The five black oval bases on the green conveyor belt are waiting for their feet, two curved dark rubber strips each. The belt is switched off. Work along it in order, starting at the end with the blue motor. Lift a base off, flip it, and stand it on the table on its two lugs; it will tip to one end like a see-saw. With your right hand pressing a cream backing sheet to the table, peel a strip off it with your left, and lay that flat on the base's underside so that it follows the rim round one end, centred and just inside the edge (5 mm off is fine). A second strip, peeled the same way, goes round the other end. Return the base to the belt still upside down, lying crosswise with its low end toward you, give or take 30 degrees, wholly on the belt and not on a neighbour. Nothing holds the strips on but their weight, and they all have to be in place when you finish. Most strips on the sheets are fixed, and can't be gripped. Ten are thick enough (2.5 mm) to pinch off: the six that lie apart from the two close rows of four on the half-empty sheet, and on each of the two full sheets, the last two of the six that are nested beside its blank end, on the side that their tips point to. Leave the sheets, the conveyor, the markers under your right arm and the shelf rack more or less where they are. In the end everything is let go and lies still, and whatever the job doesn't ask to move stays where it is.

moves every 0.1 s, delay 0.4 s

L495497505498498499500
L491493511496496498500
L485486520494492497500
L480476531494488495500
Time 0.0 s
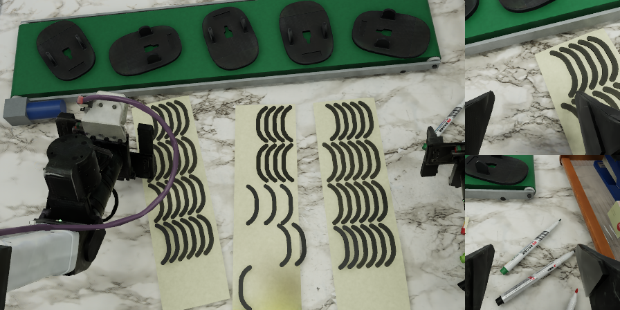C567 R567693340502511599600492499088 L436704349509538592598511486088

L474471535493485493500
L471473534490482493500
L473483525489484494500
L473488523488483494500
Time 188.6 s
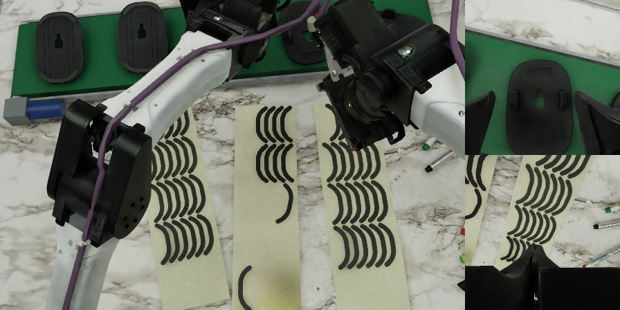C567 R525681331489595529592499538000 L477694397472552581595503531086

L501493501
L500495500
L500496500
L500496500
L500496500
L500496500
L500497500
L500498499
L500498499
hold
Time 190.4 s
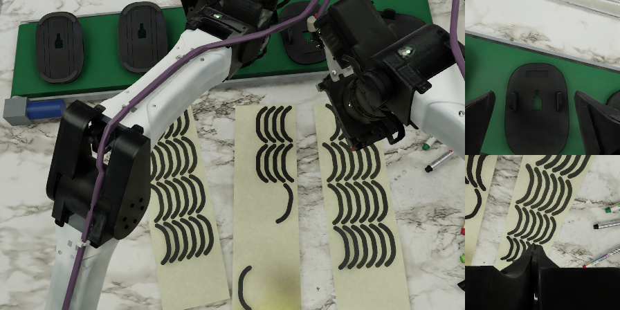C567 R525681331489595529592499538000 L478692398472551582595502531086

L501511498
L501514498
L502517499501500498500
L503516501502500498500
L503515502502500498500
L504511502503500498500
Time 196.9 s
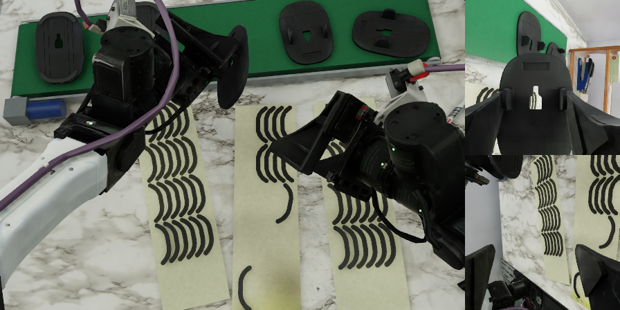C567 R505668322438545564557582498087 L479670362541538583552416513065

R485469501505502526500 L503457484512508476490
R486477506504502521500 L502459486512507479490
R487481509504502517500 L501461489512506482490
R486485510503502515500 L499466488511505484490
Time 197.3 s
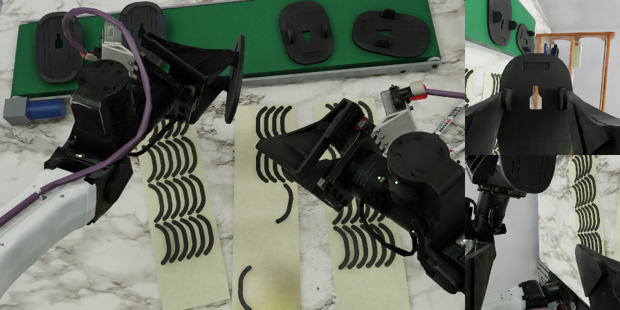C567 R499663320430526566532595497087 L480667355555524580528404510065

R489488506503501512500 L498471491510504488490
R492486506503501509500 L498473493510503491490
R494484508504501507500 L497475495509502492490
R494486509504501506500 L497478495509502493490
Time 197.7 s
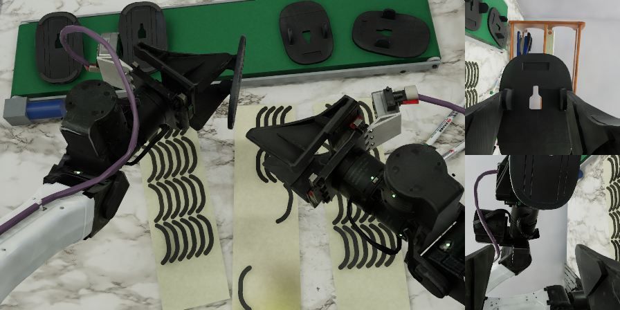C567 R495658321428512568515599498087 L481662351562512578510401507065

R493488512504501505500 L497480495508502493490
R493486513504501505500 L497480494508502494490
R494483512505501505500 L496482495508501494490
R495482509505500505500 L496484496507501496490
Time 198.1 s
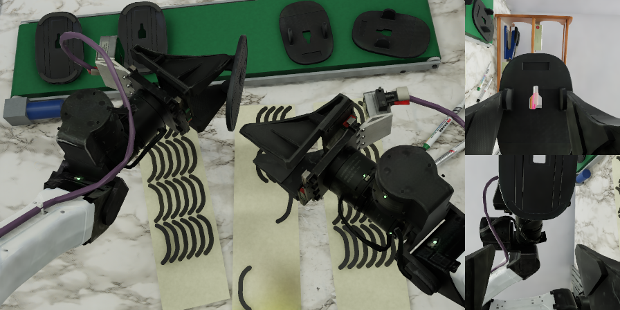C567 R493658322427509568510599497087 L482659349564506576503400505065

R496483506505500505500 L496484497507501496490
R497484505505500504500 L496484498507501497490
R498485505504501504500 L496484499507501497490
R498485505504501504500 L496485499507500498490
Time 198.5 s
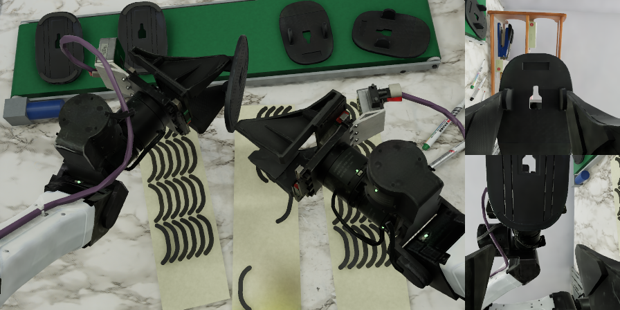C567 R491659324427510568510599497087 L482658348565503576499400504065

R498487505504501504500 L497486499506500498490
R499491504503500503500 L498490498505500499490
R500496502 L499493498504500499490
L499495499
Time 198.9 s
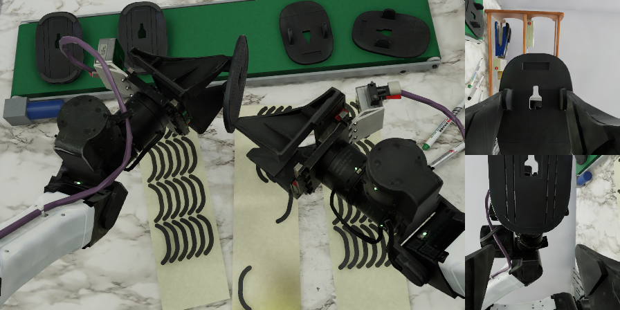C567 R491658325427508568509600498087 L482657348566501576498400503065

hold
hold
hold
hold
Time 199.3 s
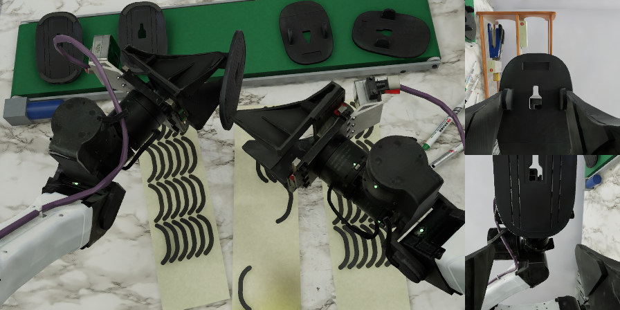C567 R490655325427504568506600501087 L481654348566497575496400499065

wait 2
R496501498
R493501497
R491501497500500499500
R490501499
R488503498499500497500
R488505498499501497500
R489506499498501496500
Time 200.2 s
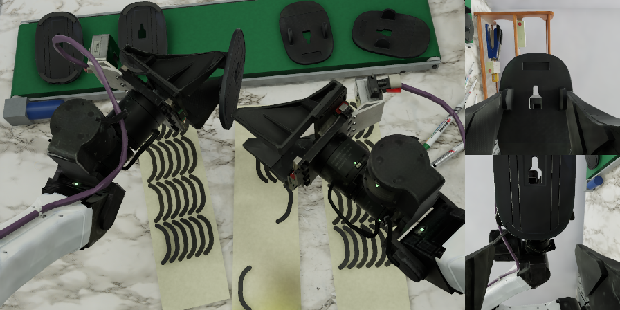C567 R490655326427503569506600501087 L481654347566496575496400498065

R490510499498501495500
R489512503498501495500
R489512506498501495500
R490513508498501495500
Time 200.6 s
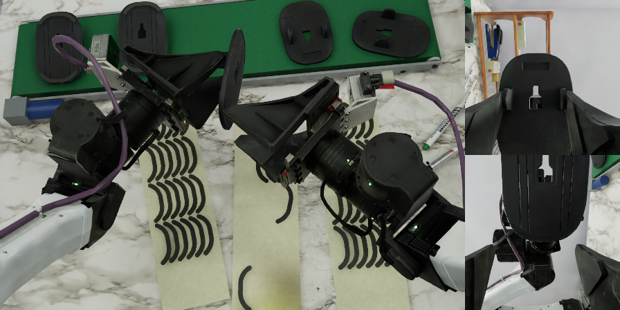C567 R488652326427502568505600503087 L481654347566496575496400498065

R493512509498501495500
R496511506498501495500
R497510506499501495500
R497510506499500495500
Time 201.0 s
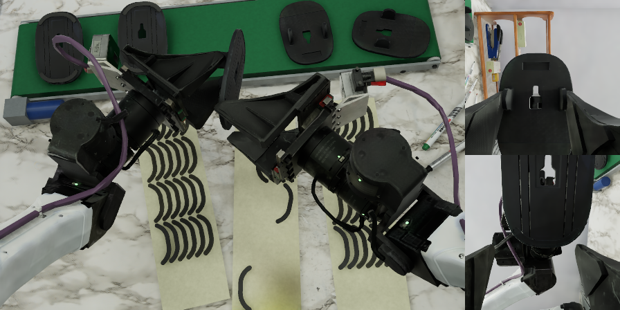C567 R485652328427502569505600502087 L481654347566496575496400498065

R497510508499500496500
R498509509499500496500
R499508509500501496500
R499506508500501497500
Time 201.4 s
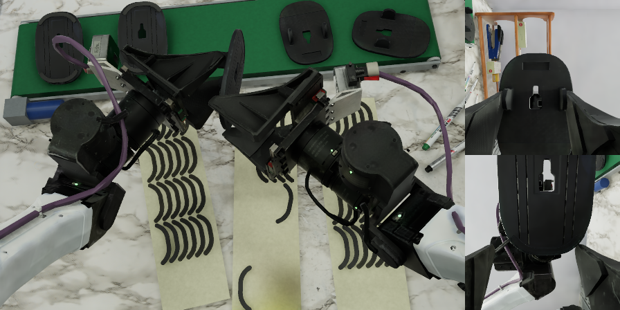C567 R484653329427504569506600501087 L481654348565496576496400498065

R500505505500501497500
R500505504
R500505503
R500505503
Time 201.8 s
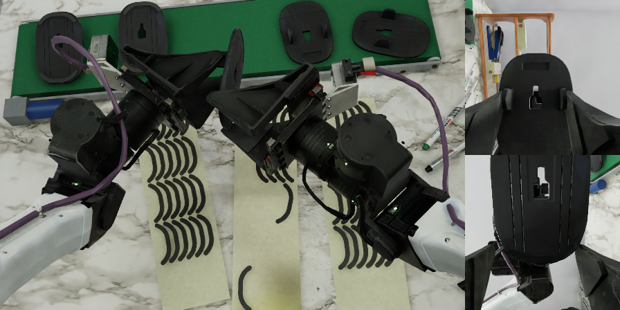C567 R483654331427505568507600500087 L481654348565496576496400498065

R500505503
R500504503
R501504502
R501503501
R501503500
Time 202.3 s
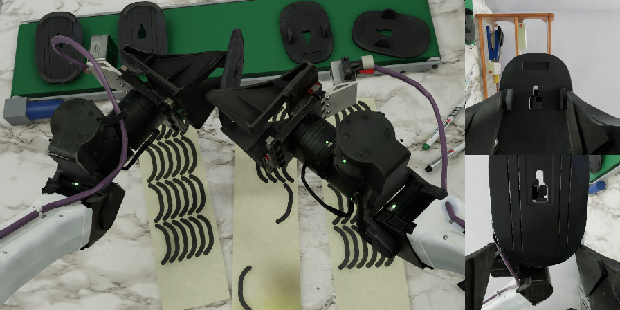C567 R483654332427505569508600500087 L481654348565496576496400498065

R500502500
R500502499
R500502499
hold
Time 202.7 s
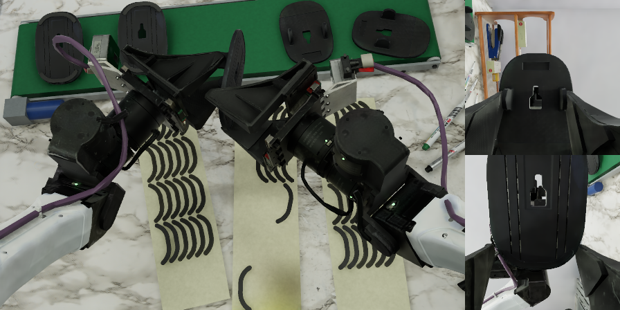C567 R483655332428506569509600501087 L481654347566496575496400498065

hold
R500501499500500500474
R500501499500500500474
R500500499500500500481
R500499499500500501483
R500499499500500501483
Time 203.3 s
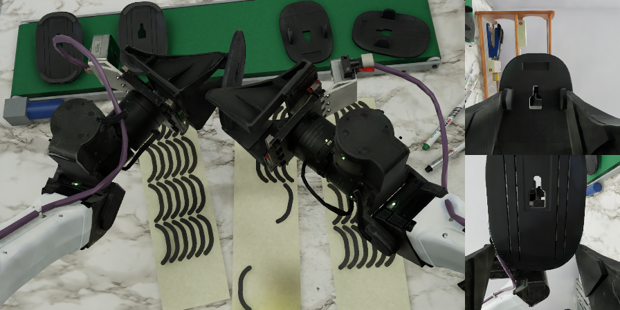C567 R483655332428507569510600501084 L481654347566496575496400498065

R500499499500500501483
L500501501500500500523
L500500500500500500523
L500500500500500500521
R500499500
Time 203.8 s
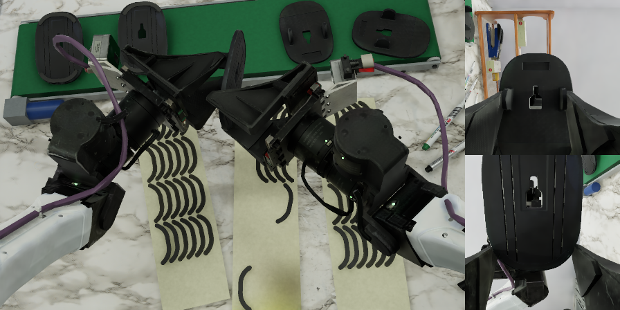C567 R483655332428507569510599500079 L481654347566496575496400498065

R502499499 L497500501
R504499499 L494501501
R511499497 L485501503
R518499495 L476501505
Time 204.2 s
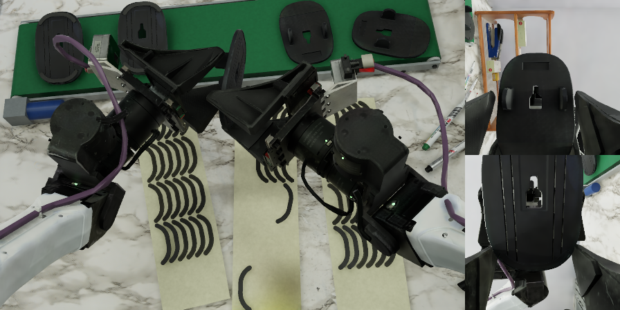C567 R483655333428507569510599500079 L481654347566496575496400498087

R517500492502499497490 L468503504500501504500
R512495489504498495490 L464505502500502508500
R499495486507496490490 L466507498499504516500
R490504484508495484490 L470508496499505521500
R482513486509495479490 L475510494499506525500
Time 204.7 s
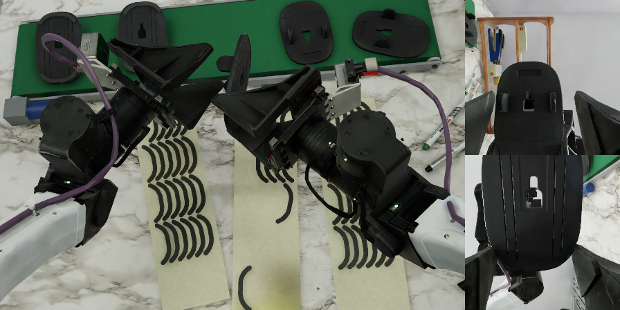C567 R485658333429510570512599498079 L476654350564496577497400498087

R474513486510495477490 L477517493497507528500
R471510489511495477490 L477525493495507529500
R470513493511495476490 L476529492493508530500
R471521494510495474490 L475529491493509529500
